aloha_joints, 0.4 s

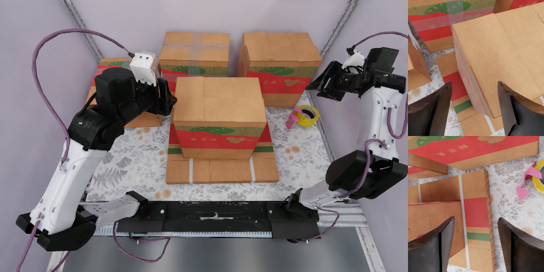R joints -24 91 99 -55 -32 7, 388 -369 311, 74 26 -62, -7 -88 -46, 57. L joints -29 65 90 -46 -3 -7, 280 160 408, 84 -41 -36, -40 -91 10, 58. Camera -113 29 855, 49 2 -87, 0 -100 -2
[-0.505, 1.130, 1.572, -0.808, -0.050, -0.118, 0.66, -0.422, 1.581, 1.725, -0.954, -0.558, 0.116, 0.65]

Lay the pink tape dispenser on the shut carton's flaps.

[-0.177, 1.071, 1.496, -0.836, 0.296, 0.027, 0.67, -0.475, 1.547, 1.516, -0.695, -0.449, 0.034, 0.66]
